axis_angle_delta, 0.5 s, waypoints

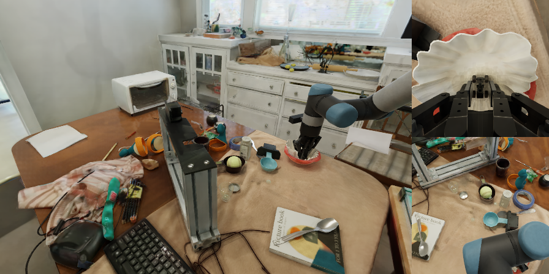R 561 -236 38, 1 -1 -100, -37 -93 0, 23. Camera 295 576 579, 63 -58 -51, -68 -73 -2

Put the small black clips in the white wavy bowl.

position: -0.3 0.3 -0.8; rotation: 0.52 0.77 0.36 0.7; gripper: 3.8
